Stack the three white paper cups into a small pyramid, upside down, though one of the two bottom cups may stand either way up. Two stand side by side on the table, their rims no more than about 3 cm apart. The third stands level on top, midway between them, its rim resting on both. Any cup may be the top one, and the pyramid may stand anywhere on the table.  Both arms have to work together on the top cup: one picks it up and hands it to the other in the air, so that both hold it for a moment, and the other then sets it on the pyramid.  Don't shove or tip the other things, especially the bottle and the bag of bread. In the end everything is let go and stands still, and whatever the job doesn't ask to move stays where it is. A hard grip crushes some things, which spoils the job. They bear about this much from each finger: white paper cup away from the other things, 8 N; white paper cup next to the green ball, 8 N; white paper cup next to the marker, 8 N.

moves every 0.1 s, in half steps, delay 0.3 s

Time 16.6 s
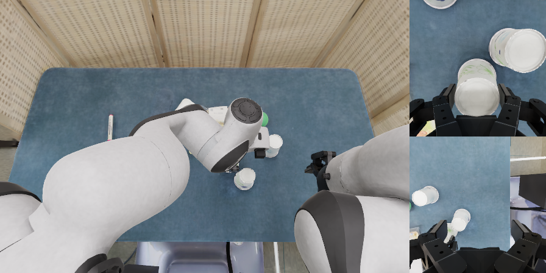C568 R556636277500600503493503400085e548555157 L518695314499600498499498400056e450564247

L500512506
L500506506
L500504506
L500502506
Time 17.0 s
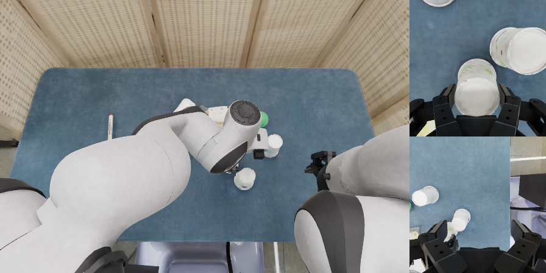C568 R556636277500600503493503400085e548555157 L518698314499600497499497400056e451565248

L500502506
hold
hold
L498502496
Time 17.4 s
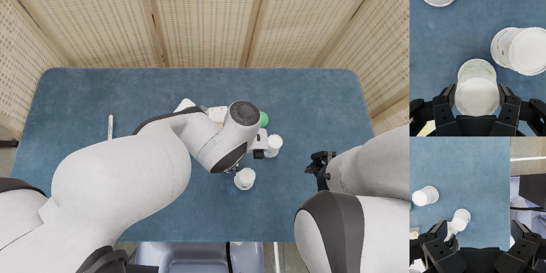C568 R556636277500600503493503400085e548555157 L518698315500600498499498400056e451565248

L497500497
hold
hold
hold
